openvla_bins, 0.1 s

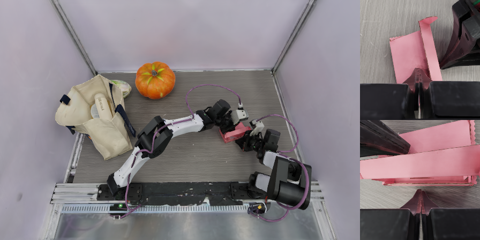R 300 108 1018, -45 -35 82, 89 -10 45, 0. L 273 45 1001, 84 19 50, 12 85 -52, 0. Camera 962, -2 -50 -87

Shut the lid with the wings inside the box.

128 128 128 128 128 128 0 125 128 129 128 130 129 0
